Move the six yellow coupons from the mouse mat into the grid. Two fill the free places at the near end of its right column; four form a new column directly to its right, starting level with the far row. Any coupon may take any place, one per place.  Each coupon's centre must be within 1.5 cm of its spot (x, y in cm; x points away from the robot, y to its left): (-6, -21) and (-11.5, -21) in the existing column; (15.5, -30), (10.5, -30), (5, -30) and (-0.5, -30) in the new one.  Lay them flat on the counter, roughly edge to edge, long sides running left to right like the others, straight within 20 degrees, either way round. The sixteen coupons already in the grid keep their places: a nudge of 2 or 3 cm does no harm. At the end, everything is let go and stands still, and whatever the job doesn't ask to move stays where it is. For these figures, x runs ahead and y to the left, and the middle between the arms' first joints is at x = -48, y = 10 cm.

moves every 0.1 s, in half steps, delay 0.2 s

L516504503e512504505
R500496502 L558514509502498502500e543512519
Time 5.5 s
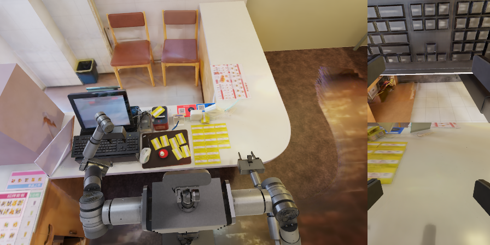C559 R603830387495539592600498506080e621803237 L393798394500600502600500503080e363778350

R500496502 L615522517504498504500e586518535
L667520518508500504500e625520546
L704510512516502505500e652514545
L722492501522504503500e666504538
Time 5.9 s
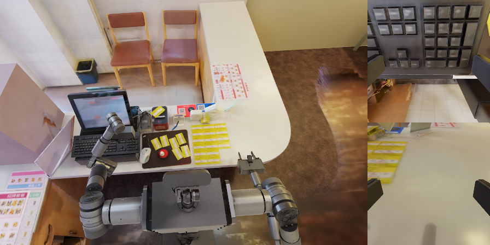C559 R603830387495539592600498506080e621803237 L414802397496600504600504506080e378780355

L719474487524504497500e667494526
L700462478526504494500e649488513
L658460475522504493500e620484505
L595472480512504495500e574488500
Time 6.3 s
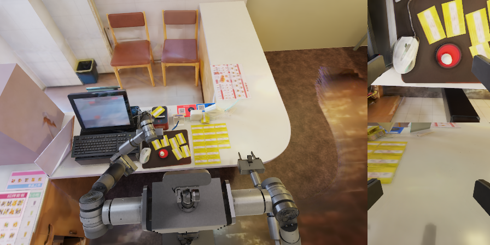C559 R603830387495539592600498506080e621803237 L453799397495598520600504507080e405781361

L537488490e528494500
L508498496
hold
hold
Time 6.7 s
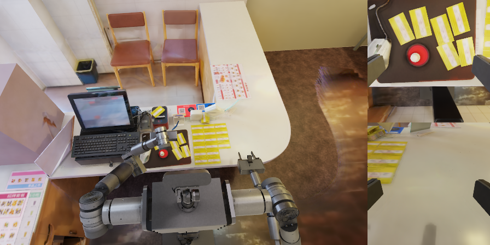C559 R603830387495539592600498506080e621803237 L470794394498596528600500505080e420779361

hold
L504514502e500510494
L522550507498496496500e507534476
L541594511498494494500e517562455
L552632509498494496500e524582433
L552652501500496500500e529588418
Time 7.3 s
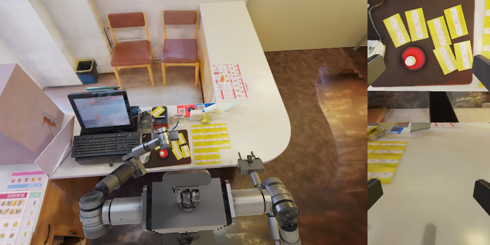C559 R603830387495539592600498506080e621803237 L475803397500595530600497508080e422785356

L547654491502500504500e529584410
L539640482502504506500e527572411
L529612478502506506500e521554425
L519570479e511534451
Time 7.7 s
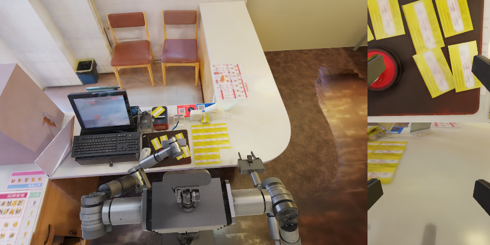C559 R603830387495539592600498506080e621803237 L485833399498594534600499508080e426800341

L507530486e503514478
L500508494
hold
hold
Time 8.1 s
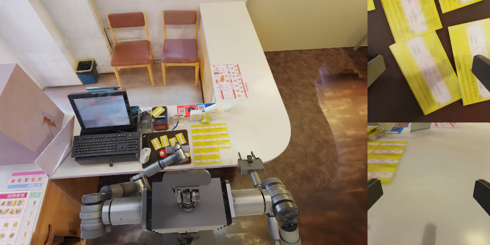C559 R603830387495539592600498506080e621803237 L487841396498594533600500506080e429805334

hold
L500452500
L500404500
L506432504
L506480504
hold
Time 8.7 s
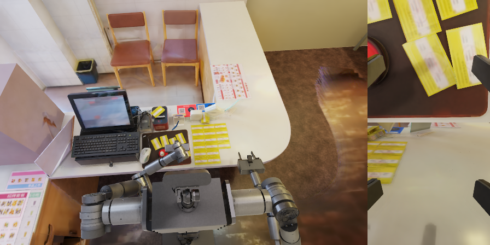C559 R603830387495539592600498506080e621803237 L487831396497594533600501506080e432803336

hold
L471494508e482502507
L398476532496500502500e437502522
L318448555e389494539
L280418563e363486544
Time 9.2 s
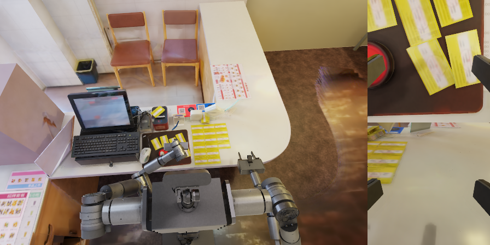C559 R603830387495539592600498506080e621803237 L479828398498595531600501505080e425801339

L293408550506496498500e372476536
L360428532508498498500e410480523
L441468514e461490510
L488494503
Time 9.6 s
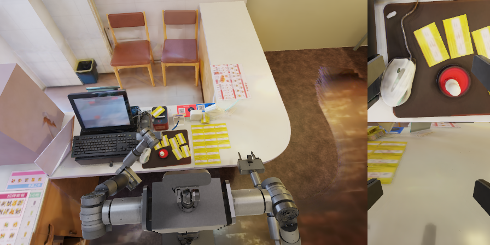C559 R603830387495539592600498506080e621803237 L439812407498594533600500505080e406799345

hold
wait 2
R496502502e500502502
R480506505496498504500e497510512
R455512511493494510500e492520526
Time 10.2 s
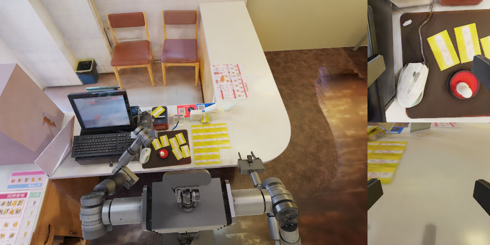C559 R603830387496539592600498506080e621804239 L438811408498594533600500506080e402798346

R435514520491492513500e490530539
R416518525487492515500e485538553
R402512528487490515500e482544567
R388508529485486515500e481544577
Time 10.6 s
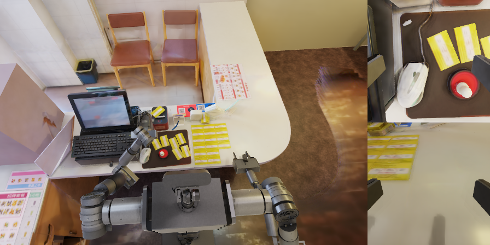C559 R590834390487546588599508510080e619808246 L438811408498594533600500506080e402798346

R378506527483484515500e479546589
R374500523483484513500e476542599
R377496519481484509500e476538607
R383490513480484505500e475534617
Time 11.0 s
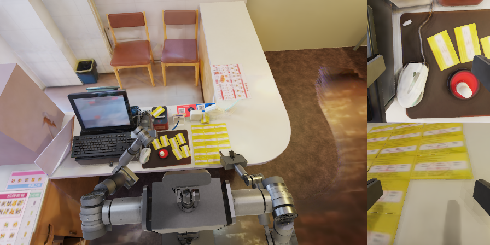C559 R568838393474555580597519518080e616816260 L438811408498594533600500506080e402798346

R393484510482486499500e475526623
R405480506484488495500e474516625
R422480503485488491500e474508625
R440478502487492485500e475500623
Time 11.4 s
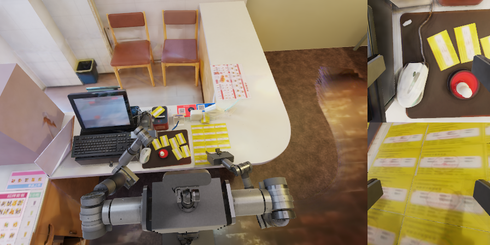C559 R545838394466567566594525523080e611823284 L438811408498594533600500506080e402798346

R458474503491496481500e477492619
R474472504493498480500e481484613
R488474505495502480500e482478605
R498472508499504480500e484474593
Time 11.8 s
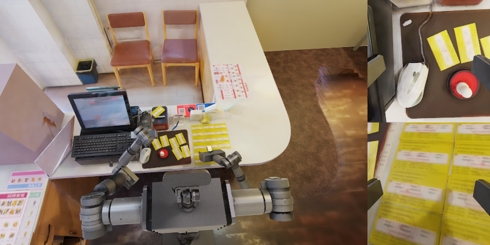C559 R535836392473578556596516525080e606822309 L438811408498594533600500506080e402798346

R507472510499504480500e487474583
R511474511501506484500e488474569
R511476509503506486500e491478554
R510482507503504488500e492482540
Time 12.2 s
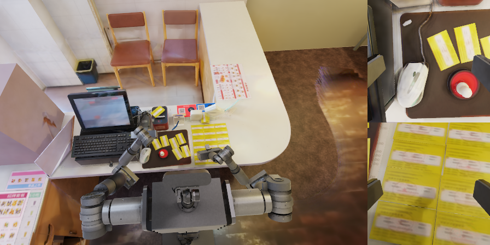C559 R536831393489583554598501520080e602817328 L438811408498594533600500506080e402798346

R504488506502502494500e497488524
R502496504e499496510
R500498502
hold
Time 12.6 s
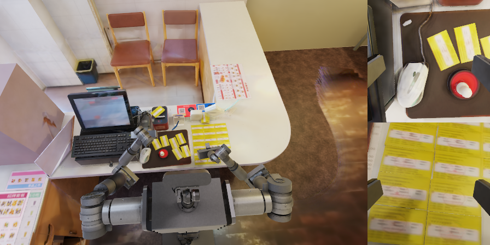C559 R537829394494583555598495518080e601815335 L438811408498594533600500506080e402798346

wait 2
R498502502498500500500e496500502
R489508509494502500500e486496507
R477514521490502499500e471490516
R464516528484500499500e458484526
R456520529480498497500e448478531
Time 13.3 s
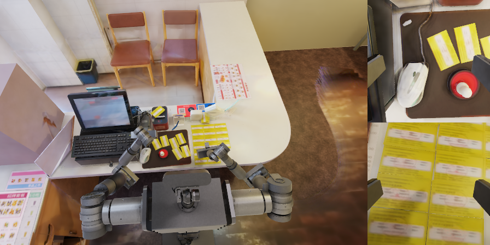C559 R536831396496586551598495517080e597813337 L438811408498594533600500506080e402798346

R448522529478498497500e440474532
R441524522474498498500e434468534
R435522516472496498500e430464534
R431520508472496496500e426460530
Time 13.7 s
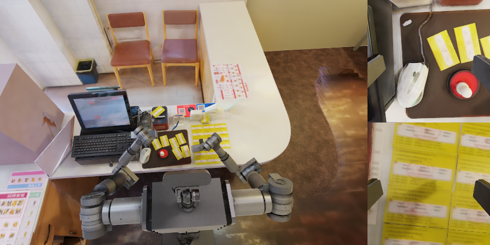C559 R526837401497594535598496519080e586808343 L438811408498594533600500506080e402798346

R430518498472494496500e428458526
R433514488474492498500e435458522
R441512482476494497500e441460518
R449510479478494497500e445462513
